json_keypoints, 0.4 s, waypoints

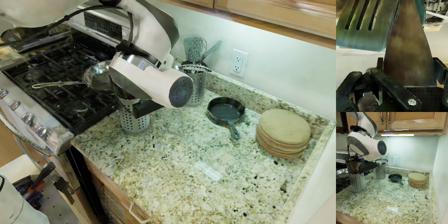R 479 79 291, 26 90 -35, -96 28 0, 72. Camera 77 -473 706, 55 50 -67, 67 -74 0
{"arm": {"points": [447.5, -28.9, 332.0, 523.1, 66.4, 290.7, 435.0, 92.0, 290.4]}}

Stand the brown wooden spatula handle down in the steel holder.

{"arm": {"points": [452.2, -28.9, 328.6, 509.6, 71.6, 287.8, 460.0, 86.5, 287.4]}}
